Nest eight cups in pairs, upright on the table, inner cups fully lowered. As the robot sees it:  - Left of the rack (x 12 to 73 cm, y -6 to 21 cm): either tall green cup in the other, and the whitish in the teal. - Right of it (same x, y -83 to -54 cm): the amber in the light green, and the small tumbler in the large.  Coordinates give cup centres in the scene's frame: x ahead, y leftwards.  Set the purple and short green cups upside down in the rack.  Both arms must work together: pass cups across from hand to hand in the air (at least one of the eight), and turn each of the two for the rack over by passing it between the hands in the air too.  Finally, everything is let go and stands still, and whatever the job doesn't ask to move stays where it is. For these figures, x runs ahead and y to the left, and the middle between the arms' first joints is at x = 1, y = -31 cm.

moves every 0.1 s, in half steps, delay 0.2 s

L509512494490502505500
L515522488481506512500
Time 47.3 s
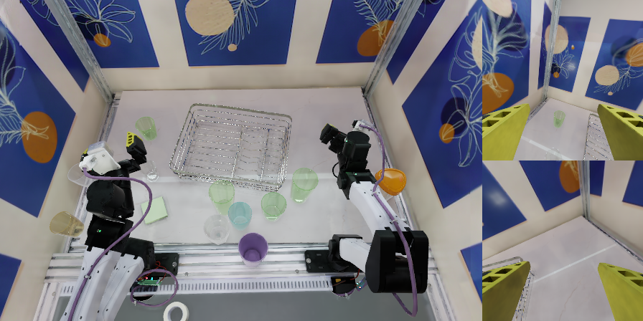C558 R582688397518533593591530471093 L412647364472484595595481525093

L541552488462516519500
L559568485449524525500
L589572475440538528500
L600576466436546531500
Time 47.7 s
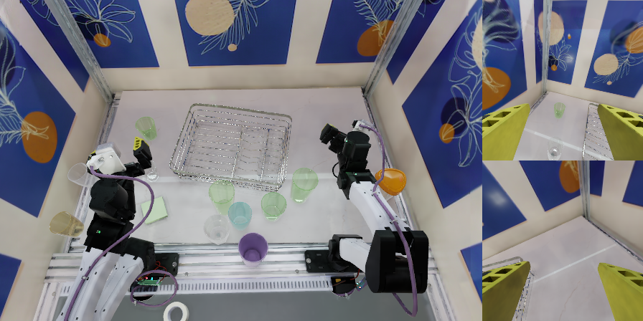C558 R582688397518533593591530471093 L417654365479496598597489520093

L618580459432556533500
L625584456429560534500
L627582452429562534500
L628578451429564531500
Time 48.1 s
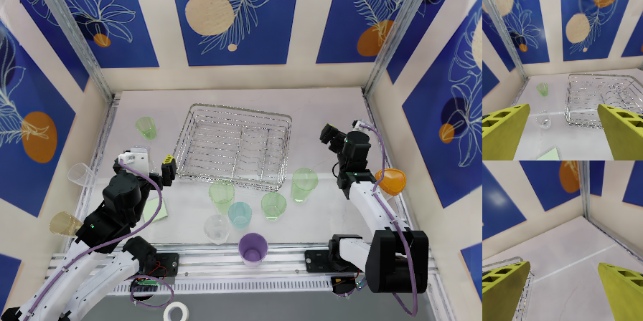C558 R582688397518533593591530471093 L440666361513531594598509484093

L627574448430564529500
L629570444429566526500
L629564444432564526500
L626558447433564524500
